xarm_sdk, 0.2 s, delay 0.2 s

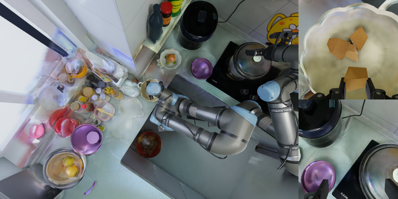R 378 -272 428, 48 0 -88, 0 -100 0, 88. L 252 341 97, 11 7 -99, -99 -12 -11, 34. Camera 79 353 1202, 10 -1 -100, -9 -100 0
right.set_servo_cartesian([378.1, -272.2, 428.1, 179.7, -28.4, 0.4])
right.set_gripper_position(850)
left.set_servo_cartesian([252.1, 340.8, 97.3, -173.4, 3.5, -82.7])
left.set_gripper_position(329)

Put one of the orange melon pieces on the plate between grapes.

left.set_servo_cartesian([255.6, 336.2, 119.1, -173.4, 3.4, -82.7])
left.set_gripper_position(321)
